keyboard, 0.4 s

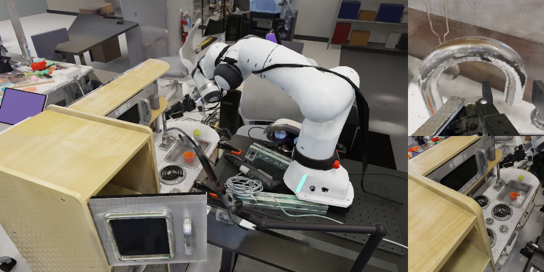R -199 711 1245, -90 41 -12, -13 1 99, 43. Camera 857, 0 56 83, 100 0 0

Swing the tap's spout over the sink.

> a5 f3 x43
